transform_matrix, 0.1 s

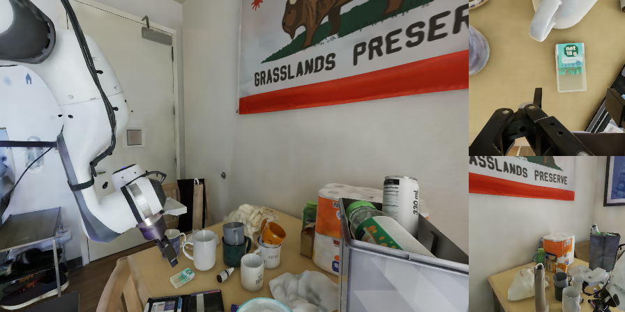R 450 132 92, 35 -1 -94, 2 -100 2, 67. Camera 247 -464 517, 62 78 -12, 78 -62 1
matrix: 0.935 0.023 0.353 0.450 0.030 -0.999 -0.014 0.132 0.352 0.024 -0.936 0.092; gripper: 0.067

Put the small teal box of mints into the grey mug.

matrix: 0.935 0.085 0.344 0.443 0.081 -0.996 0.025 0.125 0.345 0.004 -0.939 0.081
